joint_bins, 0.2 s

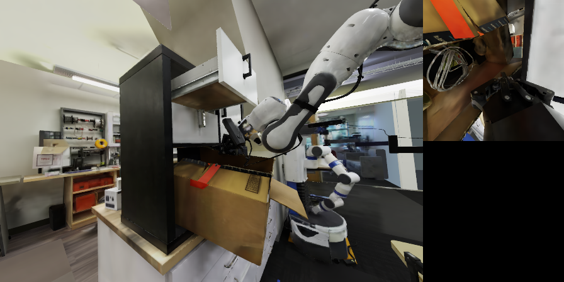R joints 31 12 -40 -126 -16 194 119, 731 -58 341, 83 -12 -55, 52 -19 83, 0. Camera 380 524 370, 57 -82 5, -82 -57 -5

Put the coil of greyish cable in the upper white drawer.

129 128 128 128 131 129 126 0
